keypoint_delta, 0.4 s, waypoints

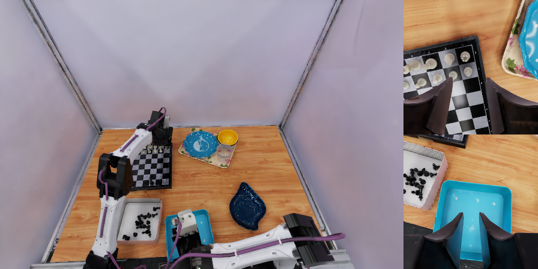R -47 724 201, -26 46 85, 95 -3 30, 24. L -188 805 658, 11 82 57, 99 -5 -13, 49. Camera 886, 1 74 67, 100 -1 0

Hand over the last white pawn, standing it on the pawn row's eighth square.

R500500500505499501496500499 L497424472505497503497497505
